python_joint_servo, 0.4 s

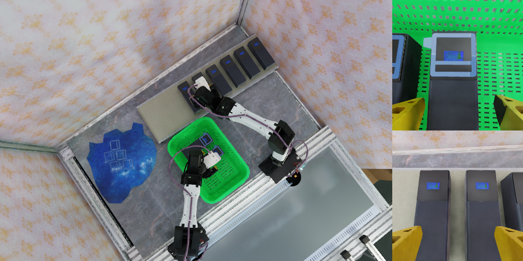R joints 16 107 88 -34 15 19, 483 -210 150, 62 -9 -78, -14 -99 0, 73. L joints -44 101 62 -26 25 40, 220 -33 64, -4 -57 -82, -100 5 1, 71. Camera 241 35 1424, 10 -9 -99, -66 -75 0
right.servo_j([0.287, 1.872, 1.531, -0.587, 0.268, 0.326])
right.gripper.move(0.073)
left.servo_j([-0.764, 1.759, 1.090, -0.448, 0.435, 0.698])
left.gripper.move(0.071)

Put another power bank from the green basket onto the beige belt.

left.servo_j([-0.768, 1.792, 1.070, -0.388, 0.432, 0.691])
